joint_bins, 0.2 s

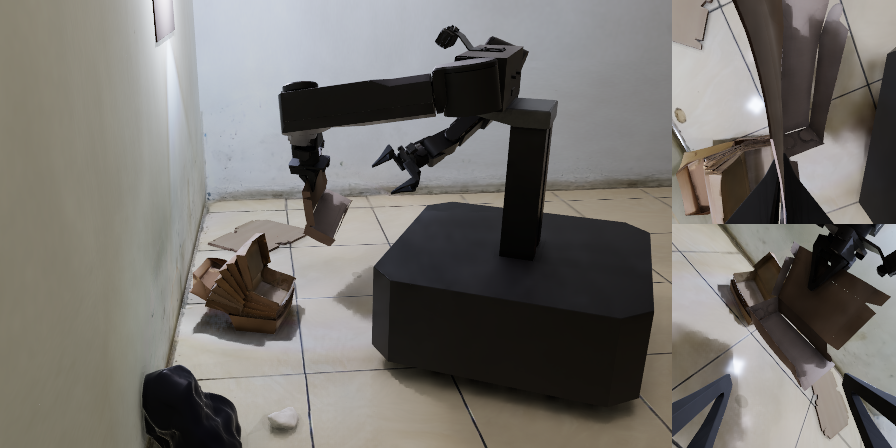R joints -20 69 73 -121 -4 -14 10, 308 -196 336, 68 60 -43, 70 -34 63, 98. L joints 80 -12 -107 74 77 -19 -50, 472 -43 331, 5 -30 -95, -100 -9 -2, 1. Camera -285 1665 903, 35 -87 -34, -93 -37 0

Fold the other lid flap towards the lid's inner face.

127 128 129 128 135 130 130 254 134 134 121 117 86 76 157 1
